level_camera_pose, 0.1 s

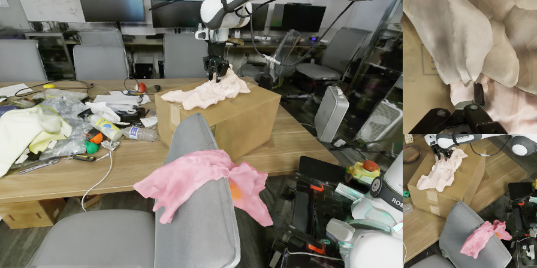R 68 319 873, 0 100 0, 64 -1 -77, 46. Camera 633, 2 57 82, 100 -3 0
R517580468500600500564499423046

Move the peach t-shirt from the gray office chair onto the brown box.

R517580468500600500564499423086
